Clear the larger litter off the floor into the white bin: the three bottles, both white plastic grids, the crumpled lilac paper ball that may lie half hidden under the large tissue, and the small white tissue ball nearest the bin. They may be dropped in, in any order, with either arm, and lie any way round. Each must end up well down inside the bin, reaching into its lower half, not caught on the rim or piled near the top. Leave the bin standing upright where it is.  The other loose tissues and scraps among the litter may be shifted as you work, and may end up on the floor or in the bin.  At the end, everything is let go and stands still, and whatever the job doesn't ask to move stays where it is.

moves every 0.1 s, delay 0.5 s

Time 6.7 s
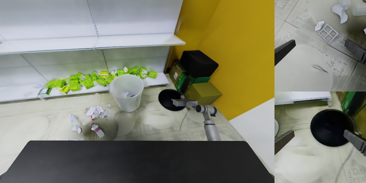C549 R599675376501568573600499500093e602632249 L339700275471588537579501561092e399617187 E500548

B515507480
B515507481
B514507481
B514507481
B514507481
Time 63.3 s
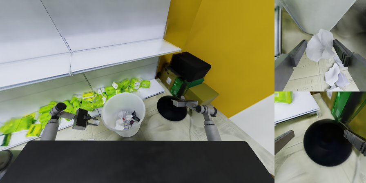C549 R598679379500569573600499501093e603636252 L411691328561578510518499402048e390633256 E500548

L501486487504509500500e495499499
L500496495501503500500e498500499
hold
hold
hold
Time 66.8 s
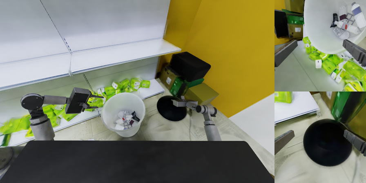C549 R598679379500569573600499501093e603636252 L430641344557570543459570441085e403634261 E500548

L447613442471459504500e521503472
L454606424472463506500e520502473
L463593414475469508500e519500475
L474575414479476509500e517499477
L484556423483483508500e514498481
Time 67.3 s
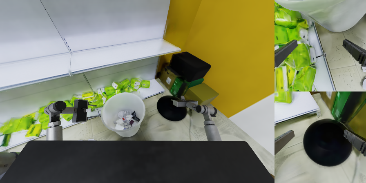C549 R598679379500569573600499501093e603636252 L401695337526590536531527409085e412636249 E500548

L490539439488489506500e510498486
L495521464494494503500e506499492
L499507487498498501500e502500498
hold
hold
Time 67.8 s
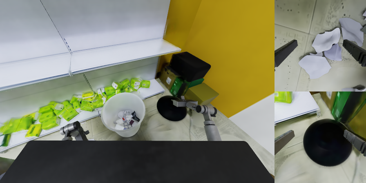C549 R598679379500569573600499501093e603636252 L385737295502600504570501429085e420637238 E500548

hold
hold
L499508501e496501504
L498525502e488502509
L498536501e483502512
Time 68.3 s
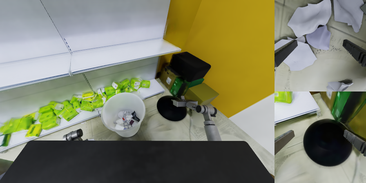C549 R598679379500569573600499501093e603636252 L384741288500600500573500432085e421636236 E500548

L497528500e486502510
L497511500e493501505
L499501501
hold
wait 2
L500500500500500500495
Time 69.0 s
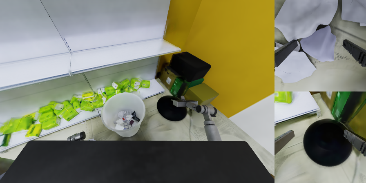C549 R598679379500569573600499501093e603636252 L384753288500600500573500432085e417637239 E500548

L500500500500500500495
L500500500500500500489
L500500500500500500489
L500500500500500500489
L500500500500500500489
L500500500500500500489
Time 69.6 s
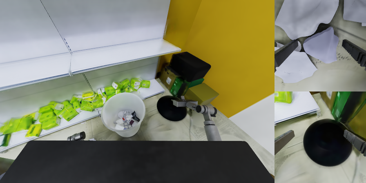C549 R598679379500569573600499501093e603636252 L383753288500600500573500432082e417637239 E500548

L500500500500500500489
L500500500500500500489
L500500500500500500489
L500500500500500500489
L499500500500500500495
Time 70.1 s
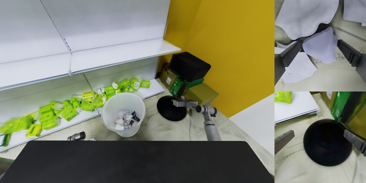C549 R598679379500569573600499501093e603636252 L383753288500600500573500432061e417637239 E500548

L500500500500500500495
L500500500500500500495
L498496502499500501505e500500501
L495486509499501502500e501500502
L491473517499503505500e503500502
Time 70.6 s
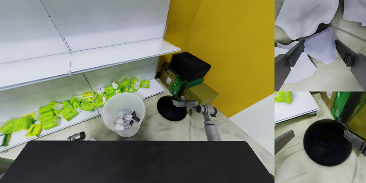C549 R598679379500569573600499501093e603636252 L383753288500600500573500432053e417637239 E500548

L486460522499503508500e504500503
L484448524499502509500e505499503
L484438522499500510500e505499504
L485432519500498511500e506499504
L486429512500495511500e506499504
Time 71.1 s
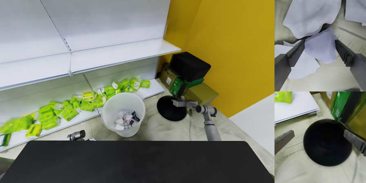C549 R598679379500569573600499501093e603636252 L381747292496600498572502430053e417637240 E500548

L490431505501492510500e506499504
L494438499502491508500e506499503
L497449495503492506500e505499502
L498463493502493504500e504499501
L500479495501495502500e502500502
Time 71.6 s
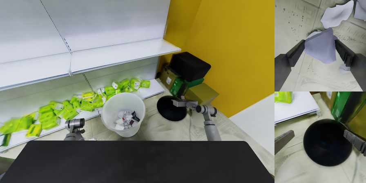C549 R598679379500569573600499501093e603636252 L372709303474597497572517433053e420637242 E500548

L500493498e501500500
hold
hold
hold
hold
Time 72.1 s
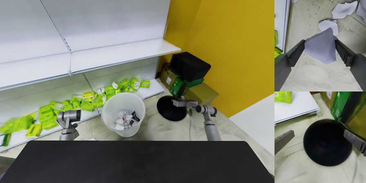C549 R598679379500569573600499501093e603636252 L370688301467594496578525443053e422636243 E500548

L504496512504501499500e497501502
L516486544513504497500e489502507
L536471577523507492500e479502513
L559454593529511487500e471502518
L583441589530516482500e467500520
L603436567526520478500e466498521
L609439536519521478500e467496521
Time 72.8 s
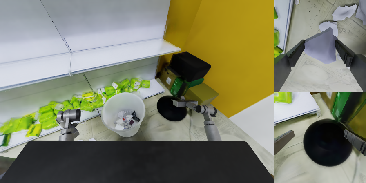C549 R598679379500569573600499501093e603636252 L374686309469595506578529444053e419636245 E500548

L600449508511521480500e471495519
L577464490505518485500e478495515
L545480488502511491500e487496509
L516494495500504497500e495499503
L502499499
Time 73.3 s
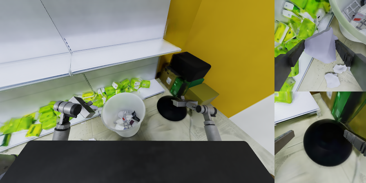C549 R598679379500569573600499501093e603636252 L421655349512583555572530438053e405636254 E500548

hold
hold
hold
L501485508500500500527
L503469516500500500527
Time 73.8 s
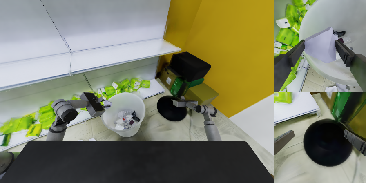C549 R598679379500569573600499501093e603636252 L443645346534577554564523427053e397635260 E500548

L502478512501500500518
L501493503501500500505
hold
hold
hold
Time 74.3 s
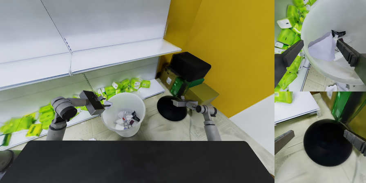C549 R598679379500569573600499501093e603636252 L444638349534577554564523427075e398633264 E500548

hold
hold
hold
hold
hold
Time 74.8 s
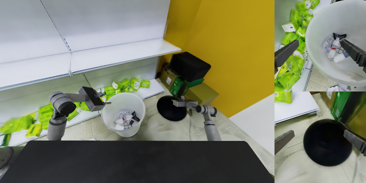C549 R598679379500569573600499501093e603636252 L444636350534576555564523427079e399631269 E500548

hold
hold
hold
hold
hold
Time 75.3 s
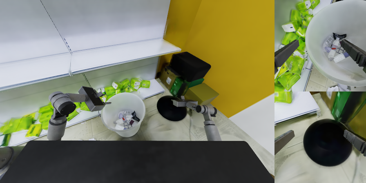C549 R598679379500569573600499501093e603636252 L444636350534576555564523427079e399631269 E500548

hold
hold
hold
hold
